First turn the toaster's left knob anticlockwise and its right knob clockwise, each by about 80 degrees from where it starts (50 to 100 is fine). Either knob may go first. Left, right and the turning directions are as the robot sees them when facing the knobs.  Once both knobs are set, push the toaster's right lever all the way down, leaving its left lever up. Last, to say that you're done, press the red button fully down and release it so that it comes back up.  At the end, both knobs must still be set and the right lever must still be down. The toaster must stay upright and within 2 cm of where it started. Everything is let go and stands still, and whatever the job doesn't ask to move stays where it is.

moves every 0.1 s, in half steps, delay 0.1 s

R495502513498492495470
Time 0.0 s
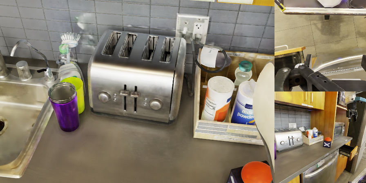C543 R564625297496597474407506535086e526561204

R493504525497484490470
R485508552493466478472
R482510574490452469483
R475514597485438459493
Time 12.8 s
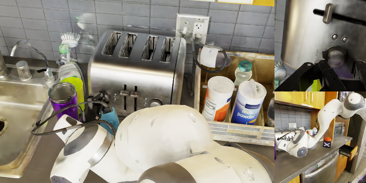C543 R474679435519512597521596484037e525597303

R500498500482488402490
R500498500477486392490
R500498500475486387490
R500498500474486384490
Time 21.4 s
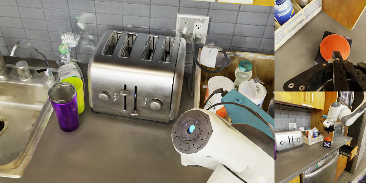C543 R567659359552577537555502417000e537555231

R510494484495496496500
R507494486
R504496489
R501496492
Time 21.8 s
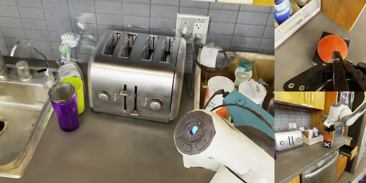C543 R568658357553577536556500417000e537555230

hold
hold
hold
hold
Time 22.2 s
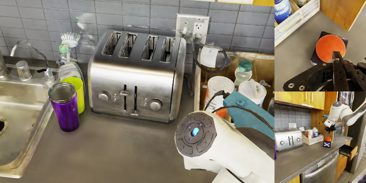C543 R568658356553577536557500418000e537555228

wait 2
R501500504
R512508513
R526514522
R547530540
R562544558
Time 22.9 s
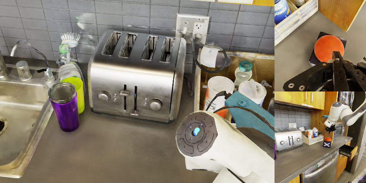C543 R570659356553577535556499417000e537555230

R569560569
R567574573
R549576564
R532574554
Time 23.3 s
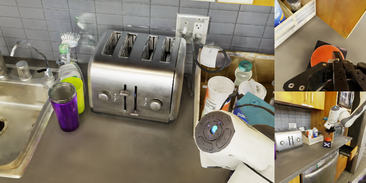C543 R579665361554577534556497417000e539555239

R512562536
R501552522506498502500
R495540509506498502500
R493532502506498502500
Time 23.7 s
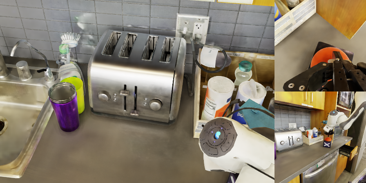C543 R582673364554577534556497417000e541556247

R493524502505498504500
R493522502505498504500
R493522502504498506500
R493522502504498506500
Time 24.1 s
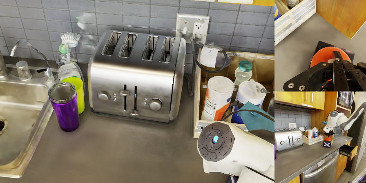C543 R582674364555576534556497417000e542556248

R493522502504498506500
R493522502502498505500
R494520500
R494518500
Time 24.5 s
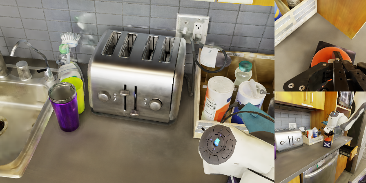C543 R582674364554576536556499417000e542556248

R494514500
R494514500
R494514500
R494514500
R494514500
R494514500
R494514500
R494514500
R494514500
R494514500
R492498499
R492484499
R485456495
R480430491
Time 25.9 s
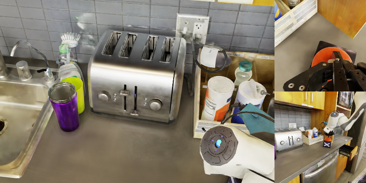C543 R582674364553576536556500417000e542556248

R470408483498498499540
R463394472499498497540
R461398460498498495540
R460408452498500495540
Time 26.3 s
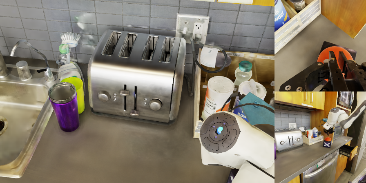C543 R578666364551578537556503417017e540555242

R468430454496500494540
R474448459496500494540
R486464467495500496540
R492474474493500495536
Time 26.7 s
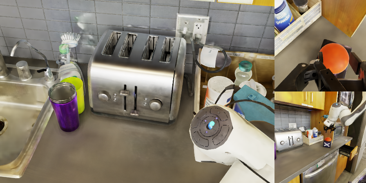C543 R573658361551577538557503418055e538555233

R497478478493500495527
R498478482493500495517
R497478484495500496508
R499478485495500496500
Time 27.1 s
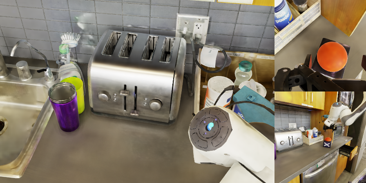C543 R573658360552577538557502418087e538555231

R498480487
R499484491
R498492493
hold
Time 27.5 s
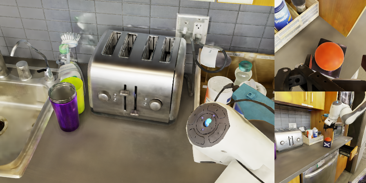C543 R572655358553577536557500418086e537555229

hold
R501504503
R501504503
R501502504
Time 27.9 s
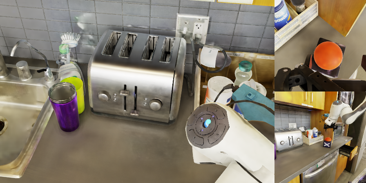C543 R572655358553577536557500418086e537555228

R501502504
R501502504
R501502504
R501502504
R501502504
R501502504
R501502504
R501502504
R501502504
R501500504
R501498504
R502498505
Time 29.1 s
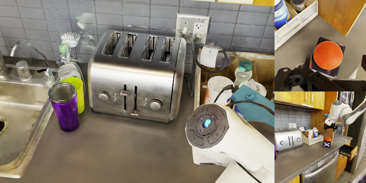C543 R572655358553577536557499418086e537555228

R501498504
hold
hold
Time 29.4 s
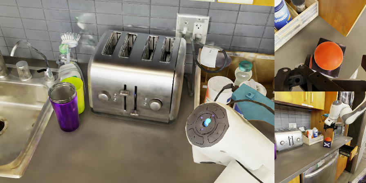C543 R572655358553577536557499418086e537555228

done
